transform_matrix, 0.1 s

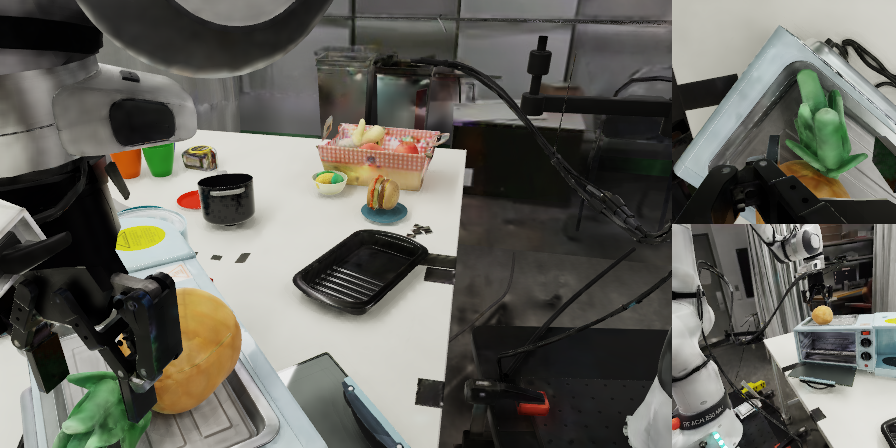R 547 189 253, -2 0 -100, 95 -32 -2, 71. Camera 374 464 520, 4 -89 -45, -100 -5 0
matrix: 0.317 0.948 -0.021 0.547 0.948 -0.317 -0.004 0.189 -0.010 -0.019 -1.000 0.253; gripper: 0.071

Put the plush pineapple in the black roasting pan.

matrix: 0.291 0.957 -0.001 0.547 0.957 -0.291 -0.002 0.188 -0.002 0.000 -1.000 0.237
